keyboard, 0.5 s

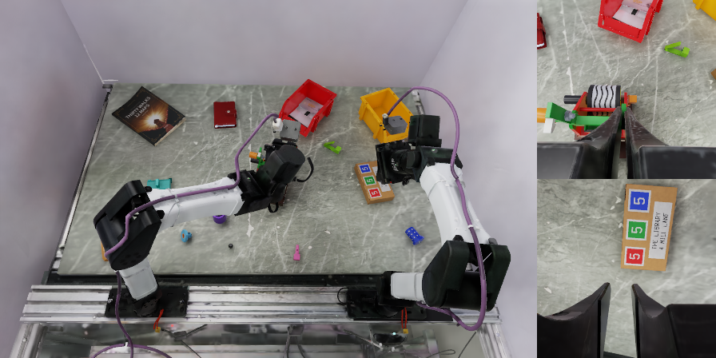R 334 801 506, -16 82 55, 96 0 27, 24. L 68 766 534, 23 34 91, 97 -2 -23, 4. Camera 953, 3 85 52, 100 -3 0

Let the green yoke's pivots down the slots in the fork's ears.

R> x1 L> a3 f3 s12 i10 l2 x4
